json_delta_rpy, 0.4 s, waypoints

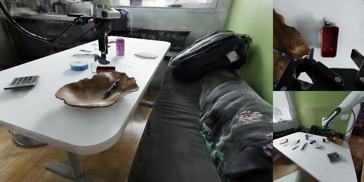R 699 55 105, 0 0 -100, 72 70 0, 82. Camera 263 -506 317, 67 54 -50, 64 -76 4

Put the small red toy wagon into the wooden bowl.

{"arm": {"position": {"x": -1.7, "y": 1.4, "z": -74.0}, "rotation": {"roll": 0.2, "pitch": 0.2, "yaw": 0.6}, "grip": 0.77}}
